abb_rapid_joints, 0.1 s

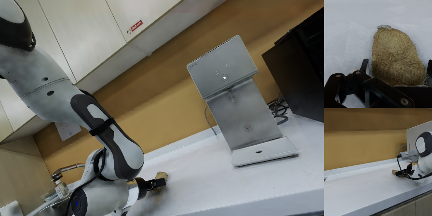R joints 1 15 10 -145 -164 136 -9, 561 83 15, 89 0 -46, -1 -100 -1, 88. Camera 37 -302 274, 93 36 4, 34 -83 -44
MoveAbsJ [0.9,14.7,10.1,-145.1,-164.0,136.4,-8.7], vmax, fine, tool0;
g_MoveTo 88.2;

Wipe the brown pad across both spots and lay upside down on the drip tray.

MoveAbsJ [0.9,15.2,9.9,-144.7,-163.9,136.5,-9.5], vmax, fine, tool0;
